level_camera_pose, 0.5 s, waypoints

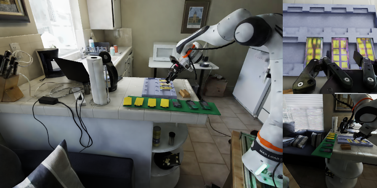R 209 411 1041, -58 82 5, 8 0 100, 64. Camera 460, 0 45 89, 100 -1 0
R552603510442582505508500600064

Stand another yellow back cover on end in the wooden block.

R552608510443582504508501600063
